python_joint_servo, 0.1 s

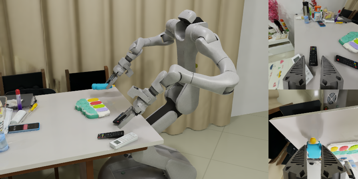R joints -137 -55 37 -138 -88 43 42, 408 -400 74, 64 -9 -76, 14 99 0, 66. L joints 99 56 -8 -131 -77 58 23, 515 245 88, 66 -22 -72, -32 -95 0, 75. Camera 969 1680 827, -33 -88 -34, -94 35 0
right.servo_j([-2.387, -0.958, 0.649, -2.404, -1.534, 0.756, 0.737])
right.gripper.move(0.066)
left.servo_j([1.726, 0.986, -0.138, -2.289, -1.338, 1.013, 0.406])
left.gripper.move(0.075)

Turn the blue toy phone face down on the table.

right.servo_j([-2.391, -0.955, 0.644, -2.406, -1.541, 0.753, 0.735])
right.gripper.move(0.060)
left.gripper.move(0.076)
